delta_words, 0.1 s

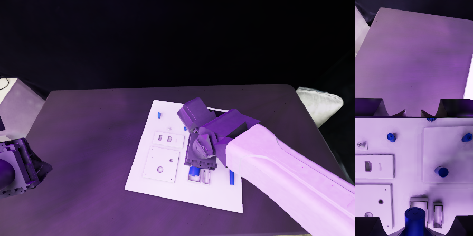R 56 471 116, -4 98 22, 98 8 -17, 29. L -323 372 80, -15 75 64, 97 0 23, 24. Camera 554, 0 85 52, 100 0 0

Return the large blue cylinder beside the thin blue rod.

R right 4 down 1 tipaway 0 close 29 L right 0 tipaway 0 open 1
